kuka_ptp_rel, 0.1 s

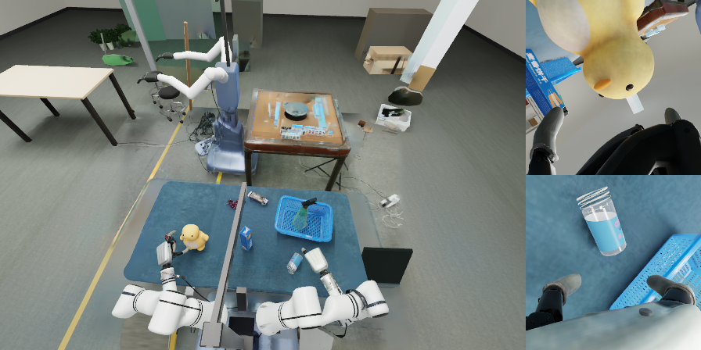R joints 10 -72 -8 -87 -104 89 -32, 291 -319 145, 40 17 -90, 75 50 43, 75, tips -1 81 136, -12 142 155, -14 80 84, -31 80 76, -48 86 70. L joints -10 -95 2 -88 64 111 -7, 345 361 196, 77 -62 -15, 62 65 44, 100, tips 20 64 143, 30 157 144, 27 79 93, 41 82 81, 57 89 63. Camera -101 -62 1304, 64 0 -77, 2 -100 2

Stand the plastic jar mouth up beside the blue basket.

R: PTP_REL {A1 0.60, A2 -1.18, A3 -0.73, A4 0.23, A5 -1.73, A6 -1.38, A7 -4.44}
L: PTP_REL {A1 -1.46, A2 5.15, A3 2.96, A4 -2.63, A5 1.66, A6 -0.86, A7 3.48}
L: GRIP(106.0)
